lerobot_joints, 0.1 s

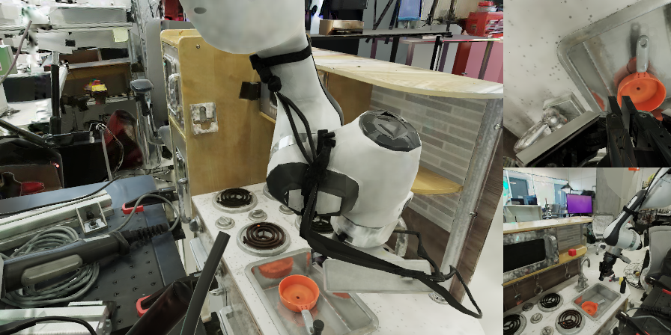R joints -34 56 21 -107 8 162 -98, 614 -85 87, 15 31 -94, -93 37 -3, 9. Camera 295 -485 534, 31 85 -42, 94 -34 0
{"j1.pos": -33.7, "j2.pos": 55.9, "j3.pos": 21.3, "j4.pos": -106.9, "j5.pos": 8.3, "j6.pos": 162.4, "j7.pos": -97.8, "grip.pos": 11}

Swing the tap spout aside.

{"j1.pos": -42.3, "j2.pos": 58.9, "j3.pos": 29.1, "j4.pos": -103.7, "j5.pos": 12.8, "j6.pos": 160.3, "j7.pos": -101.3, "grip.pos": 10}
